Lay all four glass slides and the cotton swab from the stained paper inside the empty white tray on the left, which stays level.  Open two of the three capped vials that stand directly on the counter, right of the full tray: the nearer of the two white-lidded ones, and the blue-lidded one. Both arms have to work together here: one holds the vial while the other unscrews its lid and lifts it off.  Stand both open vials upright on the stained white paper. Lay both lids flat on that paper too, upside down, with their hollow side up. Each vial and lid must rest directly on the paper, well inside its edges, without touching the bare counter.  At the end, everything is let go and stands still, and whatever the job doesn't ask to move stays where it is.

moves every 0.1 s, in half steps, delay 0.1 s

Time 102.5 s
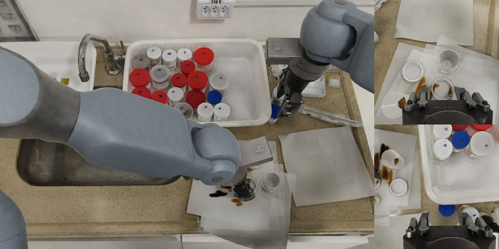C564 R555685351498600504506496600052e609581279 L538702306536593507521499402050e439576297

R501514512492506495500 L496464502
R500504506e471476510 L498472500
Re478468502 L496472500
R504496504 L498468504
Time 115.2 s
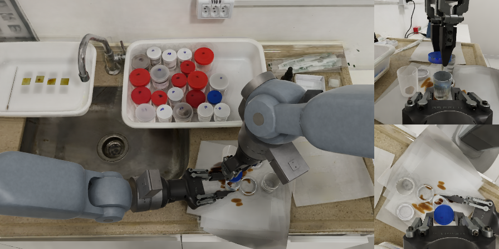C564 R525684307486599500414488451038e592552269 L528701306590539519521500402034e394608287

R502484494493516536490e580530452 L476492494500500500519
R504488496495516536490 L457480489500500498507
R504492496495516536490 L453472488496502496500
R502490496493516536490e568546455 L463472489494504494500
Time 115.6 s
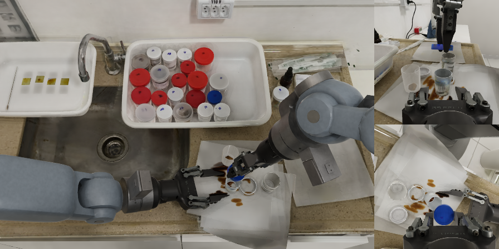C564 R525680306461592499415464461038e611560260 L523699305591538519520499402054e390606284

R502490496493516536490e556542456 L476472498495506492500
R506490500495516536490 L488476499495508490500
R504490500495516536490 L496476506493508487500
R504490500495516536490e546550455 L499476508491508487500e487518489
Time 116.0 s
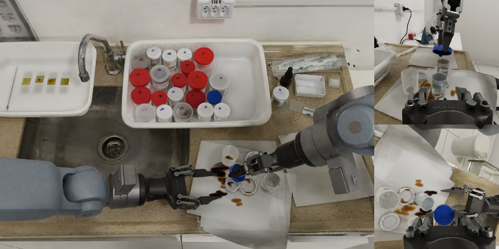C564 R525678305438579501424441471038e624571250 L519693303594533512515493401054e386605279

R504490500495516536490e535542461 L501474508491510485500e489524489
R508492503495518536490 L501474508489510483500
R508492503495518536490 L501474508491510483500
R506492502493516536490e525548468 L502476506491510485500
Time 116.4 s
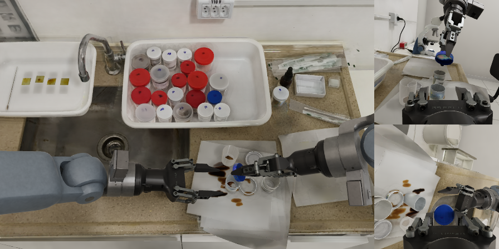C564 R525675305420560506440422481038e632582241 L520687304598522503506485401054e385608278

R506490502493516536490e516536477 L504476506489512485500e498530500
R510494501493516534490 L504476506491512485500e498536498
R508494499493516536490 L501476510491510485500
R508494501495516536490 L501476508489510485500
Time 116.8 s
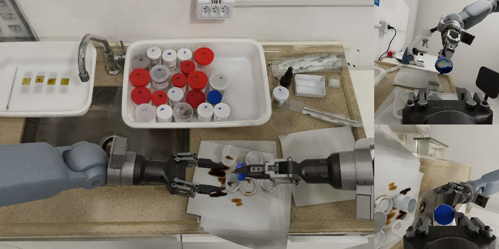C564 R526672305407535514464407491038e637592235 L520680304599509492494477403054e386614279

R508494501495518536490e506530494 L504474506489510483500
R508494501493516536490e501520508 L502476504491510483500
R508498499491514533490 L502476506491512485500
R508498501493516532490 L504478506491510485500
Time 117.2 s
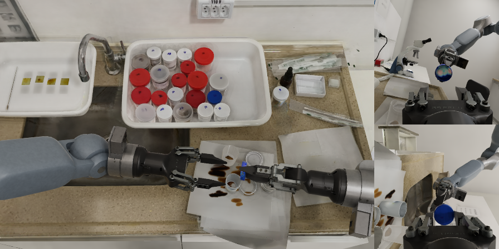C564 R527670305404513523486401497038e638598234 L521675305599498484484472405054e388618281

R506502498496510520490 L504488506495506492500
R504502498497506516490 L502492502494506494500
R504496502497508516490 L502486502495506492500
R504500498495508516490 L502488502495506492500
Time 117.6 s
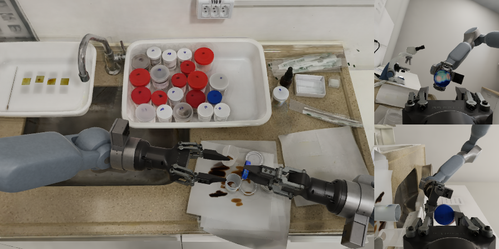C564 R528669305405498530502400499038e638601239 L522671306597490479477469408054e391621283

R502498498497506516490 L500492500494506494500
R500502500499504508490 L500496500
R502502500497504508490 L500494500498502496500
R504496502497506514490 L502490500496504494500
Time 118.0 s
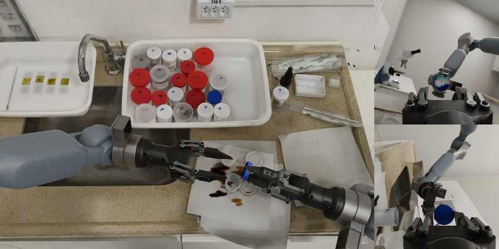C564 R528668305406490534511401501038e637603243 L522669306596485477473467409054e392623285

R502500500497504512490 L502492500496504496500e515496513
R502504500 Le511492511
hold
hold
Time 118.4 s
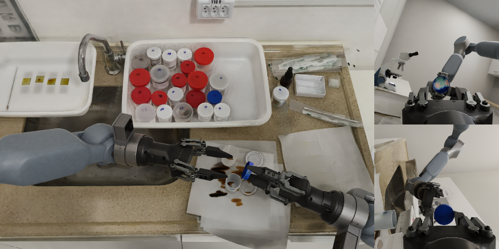C564 R528668304408485536517401502038e636604246 L522668306595483475471466411054e394623286

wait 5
L520498496
L541496489
L543492485
L533492487
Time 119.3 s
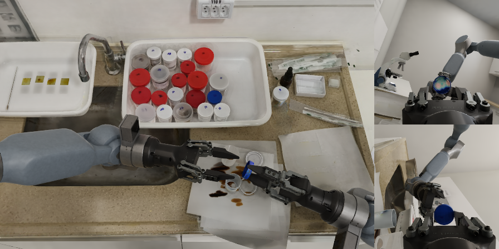C564 R528668305408485536517401502038e636604246 L527668305595483475471466411054e396623288

L523494494
L519494491
L510496495500500498473
L506498496500500498473
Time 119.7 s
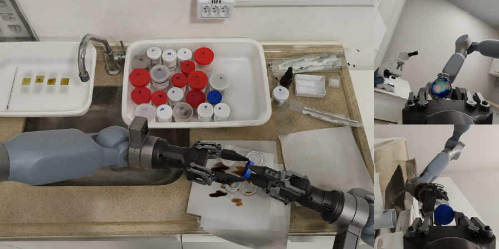C564 R528668305408485536517401502038e636604246 L531667304595483475471466411051e398623289

L502500498500500500480
L502500496500502500490
L502500496500502500490
L502500496500502500490
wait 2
R500500500500500500516
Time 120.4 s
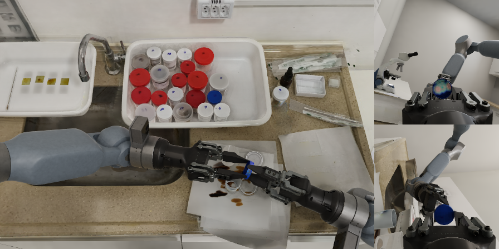C564 R528668305408485536517401502038e636604246 L531667304595482475471467410039e399623289

R500500498500500500516
R521504492500500500513e511510467 L492500501
R543508483e517512443 L483504509
R553510486 L479510510503496508490
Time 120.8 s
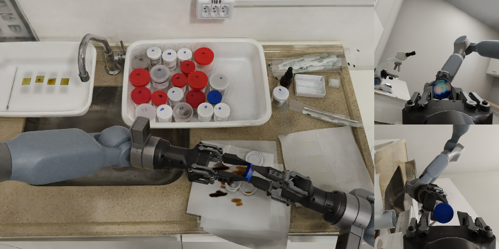C564 R531668303408485536517402502052e637605243 L531667303595482474469467411039e398622289

R547506490 L479514512505496516490
R539504495 L479514508508496527490
R536504499 L483518507511496533490
R534502501502502498540 L484516505513496535490
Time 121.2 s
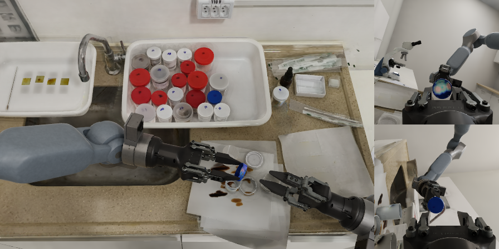C564 R539669301408485536517402502052e639607233 L528671304597498475476466409039e395615287

R532500503502502498540 L484518503513496535490
R532500501500500500539 L482518503513496535490
R532502501500500500520 L482518503513496537490
R532504501500500500509 L484516503513496537490
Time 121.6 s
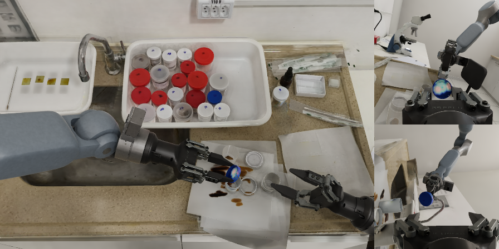C564 R545669302408485536517401502097e640608228 L525676305594526478486470406039e393601285

R532502501 L484514503513496535490
R532502501e503512468 L484518501513496535490
R534502501e503512468 L484518499513498537490
R534502501 L484518499513498537490
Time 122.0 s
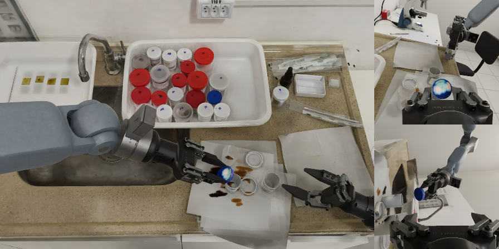C564 R551669302408484536517402502102e640610223 L521681305584552485497476403039e394588282

R532504501 L486518503513498535490
R526502500 L484520501511498535490
R520502500 L484518503513496535490
R510500501 L484520503513496535490e538460503
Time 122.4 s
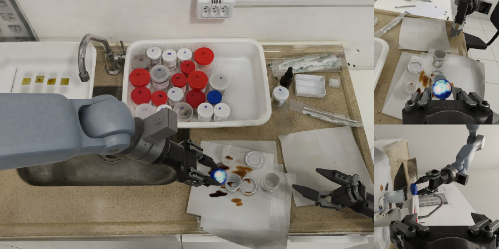C564 R557669302408485536517402502102e640611221 L518686306568573491504485401039e401576282

L486522499511498535490e545464510
L492528501510498529490
L496532504510498525490
L498546502506498521490
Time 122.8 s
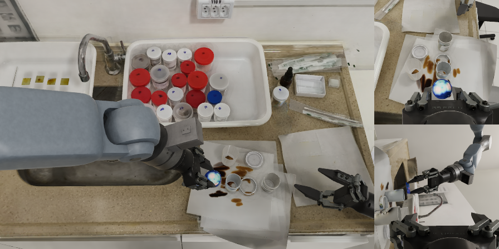C564 R558669302408485536517401502102e640611220 L515692306549587499508494400039e410570284

L504552500505500514490
L502550502503498510490e554502524
L502544506503496510490e549502520
L499530508504498506490
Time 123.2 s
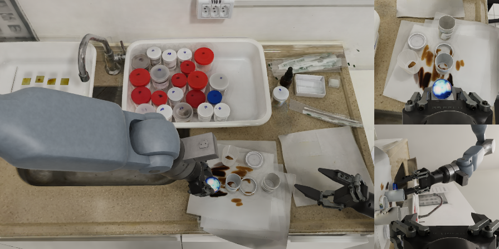C564 R558669302408485536517401502102e640611220 L515702305539592502509498400039e420570289

L500520506
L500508506502498498514
L500502506500498500510
L494470504500500500506
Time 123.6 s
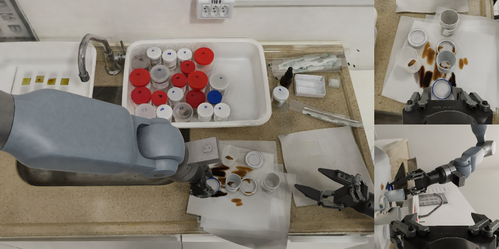C564 R558669302408485536517401502102e640611220 L516705306538593503509500400044e423571291

L492440505
L495434508
L490438503500498500540
L484436501500498500540e490444453
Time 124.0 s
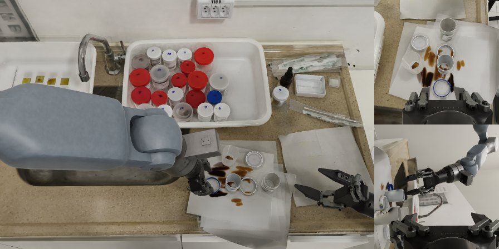C564 R558669302408485536517401502102e640611220 L514695306537593503509499400052e420565286

L485434507502498498540e494440449
L488456505502500500527
L490466503502500500516
L490468503500498500507
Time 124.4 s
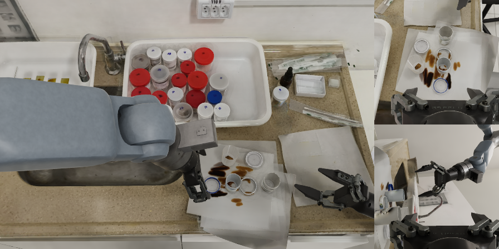C564 R558669302408485536517401502102e640611220 L512685305537593503508500400099e419556278

L492468503e507466468
L494474504e515464469
L494480506
L496484504
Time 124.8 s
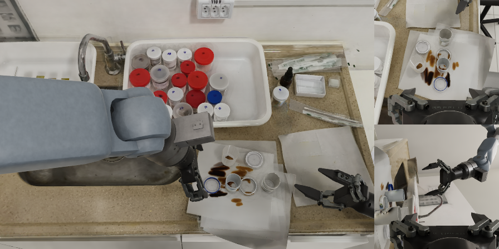C564 R558669302408485536517401502102e640611220 L510680305537593503509499400103e420551273

L496484502
L496484502e506482480
L496484504e510480481
L496486504
